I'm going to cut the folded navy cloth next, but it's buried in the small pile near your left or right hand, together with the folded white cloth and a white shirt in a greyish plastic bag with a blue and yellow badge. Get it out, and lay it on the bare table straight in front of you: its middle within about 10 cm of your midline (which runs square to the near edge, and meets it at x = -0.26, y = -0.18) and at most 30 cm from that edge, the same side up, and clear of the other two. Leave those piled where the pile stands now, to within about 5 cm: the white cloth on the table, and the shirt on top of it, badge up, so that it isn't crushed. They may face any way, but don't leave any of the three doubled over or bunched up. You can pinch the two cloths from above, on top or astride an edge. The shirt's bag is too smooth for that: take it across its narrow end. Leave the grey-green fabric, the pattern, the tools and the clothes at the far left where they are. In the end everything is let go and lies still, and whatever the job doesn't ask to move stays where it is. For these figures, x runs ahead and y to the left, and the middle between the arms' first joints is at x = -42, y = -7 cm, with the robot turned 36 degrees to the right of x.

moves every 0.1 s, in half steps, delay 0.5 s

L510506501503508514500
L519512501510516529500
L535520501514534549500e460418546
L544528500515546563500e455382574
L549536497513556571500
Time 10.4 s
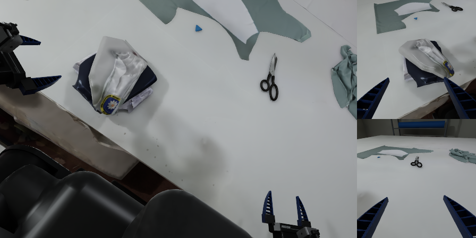C572 R638681228520526595598500480102e567649127 L455657321568560542553498415102e399648236

L553534500509562573500
L554534494506572570500e532348650
L555536492504580567500e568344643
L547540482499584558500
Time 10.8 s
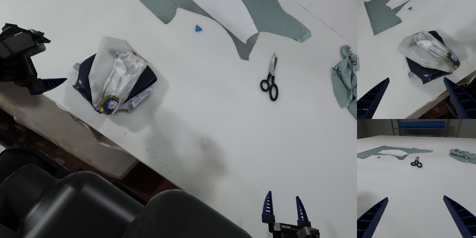C572 R638681228520526595598500480102e567649127 L460660322557573537537517409102e395637245

L544538480496586549500
L541536474494586538500
L537536468493586532500
L531538462491586524500
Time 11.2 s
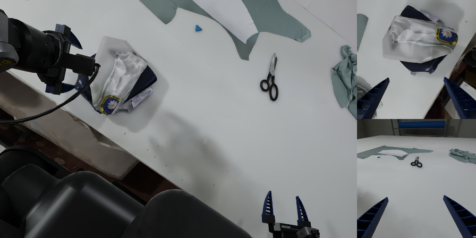C572 R638681228520526595598500480102e567649127 L470665322532591524487530406102e394612269

L529538458492586518500
L526534457493580511500
L524532457491574508500
L518524467494554506500
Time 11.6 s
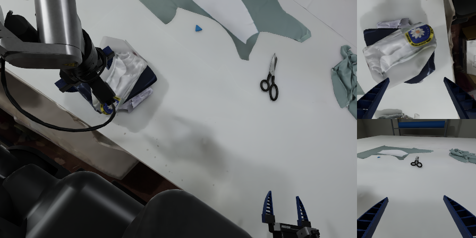C572 R638681228520526595598500480102e567649127 L481674316506599509419511442102e415588291

L511516475495538503500
L505508488497520502500
L501504495
hold
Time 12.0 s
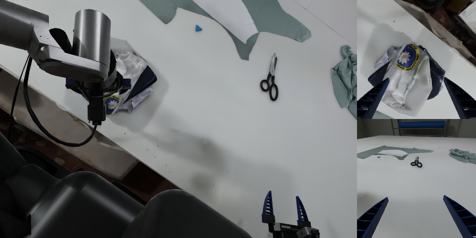C572 R638681228520526595598500480102e567649127 L487681308499600503400499500102e429582298

hold
hold
L501520502503498505500
L499538503504498511500
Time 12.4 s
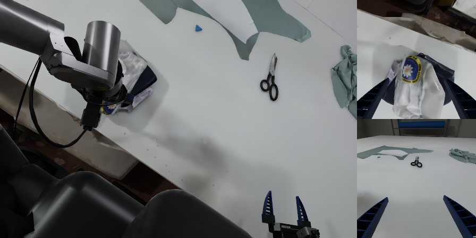C572 R638681228520526595598500480102e567649127 L489684304497600500403497523102e434581300

L496552500502500515500
L496556500502500512500
L496548500502500508500
L496536498
L497518499498500501460
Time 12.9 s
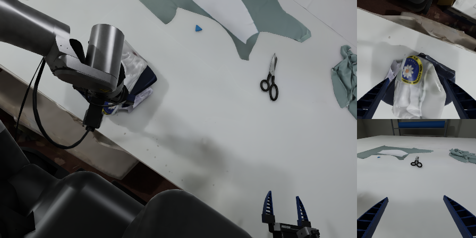C572 R638681228520526595598500480102e567649127 L489686304494600502403494522102e437581301

L497506499498500501460
L499502503500500500460
L498502501500500500460
L498500501500500500460
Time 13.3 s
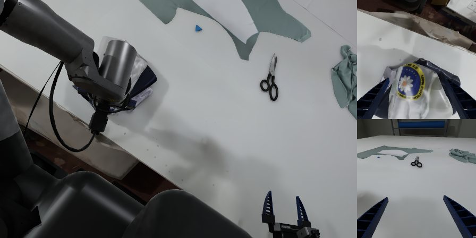C572 R638681228520526595598500480102e567649127 L489696304488599503403487522102e448583305

L498500501500500500460
hold
hold
hold
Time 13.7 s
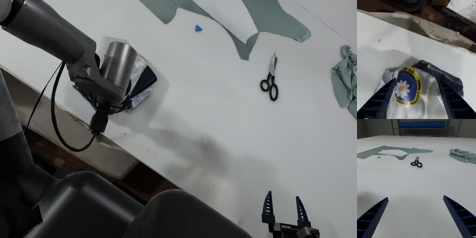C572 R638681228520526595598500480102e567649127 L489697304487599503403487522076e449584305

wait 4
R489496520493498495494 L504480507499500494490
R476494539483498491494 L508458514497502486490
R455488567473492485485 L518430524497500483490
R446490579469488481488 L526414533499500482490
R453492555480488489493 L523444524499500487490
R448496555477486488488 L525438532500500493490
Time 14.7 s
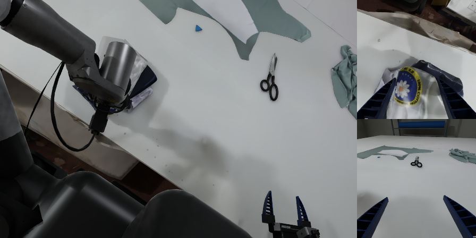C572 R638681228520527594598499479101e568647127 L489697305488599502403488522076e447584305

R449494573469488481488 L529414543
R426482604462478473483e574546573 L543398563509500492490
R424470622460478466489e598556607 L544400565514500492490
R426460625466474460485e615534637 L543402572519500489490
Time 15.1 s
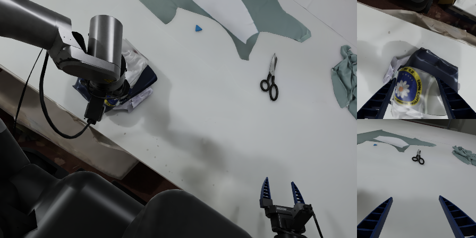C572 R632678241521540589598486483086e580633124 L491685309498600500403498523075e436582301

R420462617474466462490e607510655 L546406580523500487490
R412482601475460464488 L542414589524500486490
R410490593475456464493 L538418596526500485490
R398494588480450461493 L529430596524500486490
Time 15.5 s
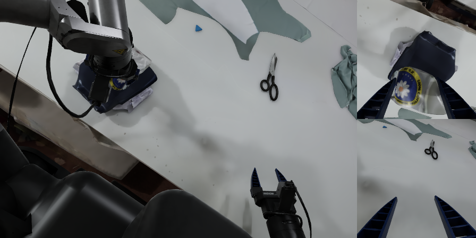C572 R621681251517558580597476497067e592630132 L496668319500600502403500523075e436579299

R396498585483444459500 L525440592523502487490
R386512574485440458500 L519456570516500491490
R385514568490438455500e492488627 L515470547510500494490
R377518559490438458500e485478619 L513484523507502496490
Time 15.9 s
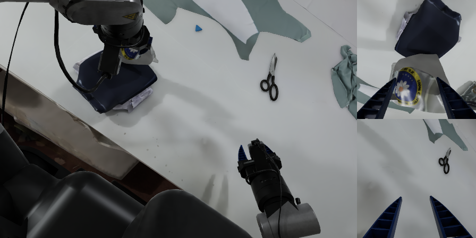C572 R606678272517571569585454527050e610635161 L504651336509598518403504523075e438576298

R381518554490438458500 L508492507
R378516549492442466500 L506496499
R377516543492444470500 L506496499
R374514537492448474500e454464600 L504496500e503490494
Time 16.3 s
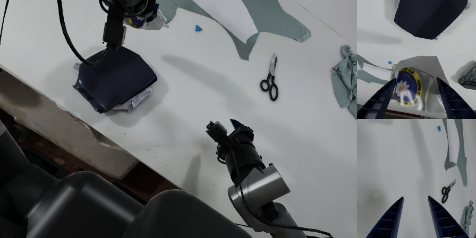C572 R585679287513574566549438561045e612638190 L507641352515594530403508524075e439575298

R374514533493450479500e447454597 L504496500e503490494
R377510531495450480500 L502496499
R375510527496454484500
R379510523497456486500
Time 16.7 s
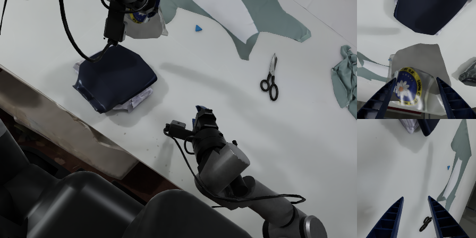C572 R563683297506576565506435576045e607636210 L508640354516593532403508524075e440575298

R388510522498460488500e436470557
R418508517498470492500e452468541
R446502515500480493500
R476502507501490497500
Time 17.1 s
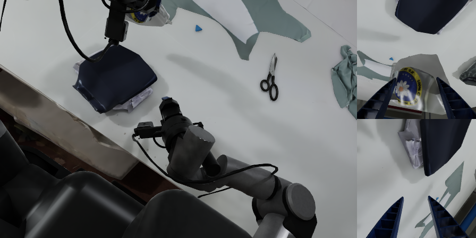C572 R534686304494580560463442573045e595629230 L508639354517593532404509525075e440574297

R489502501
hold
hold
hold
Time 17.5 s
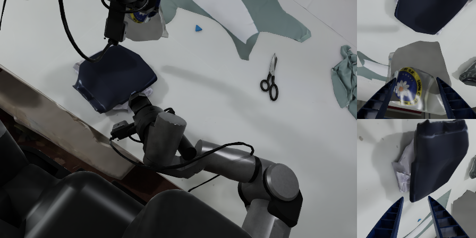C572 R514688308485581556442447561045e584625240 L508639354516593532403508525075e440574297

hold
hold
hold
hold
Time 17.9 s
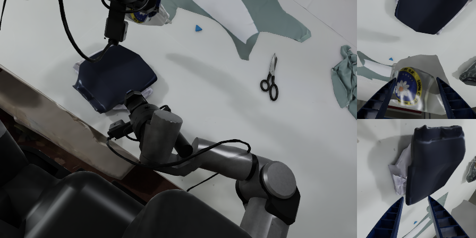C572 R512688308483581556439447559045e582625241 L508639354517593532403509525075e440573297

hold
hold
hold
hold
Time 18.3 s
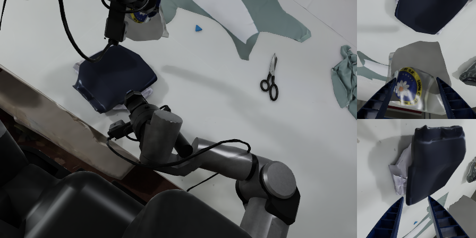C572 R512688308483581556439447559045e582625241 L508639354517593532403509525075e440573297

hold
hold
hold
hold
